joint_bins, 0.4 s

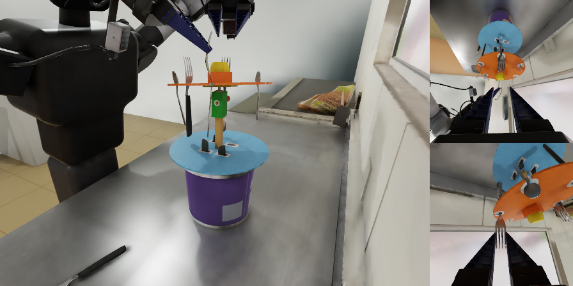R joints 14 -141 -59 -117 74 -48 -41, 447 -89 396, 66 26 -70, -39 92 -2, 23. L joints 33 129 70 -93 -26 -67 129, 392 117 415, 24 -66 -71, 94 35 0, 39. Camera 666 -477 424, -42 81 -41, 89 46 0

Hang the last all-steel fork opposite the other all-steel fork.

147 169 113 126 78 130 21 0 128 128 128 128 128 128 128 97
